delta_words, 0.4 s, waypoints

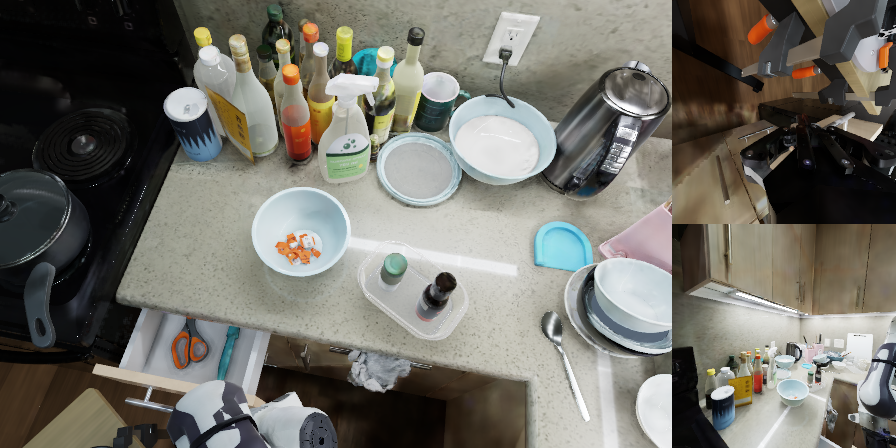R -224 896 9, -61 79 2, -77 -60 22, 0. Camera 805, 1 89 45, 100 -1 0

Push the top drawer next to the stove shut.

R right 10 down 6 away 48 tipaway 9 cw 5 tipleft 1 open 1
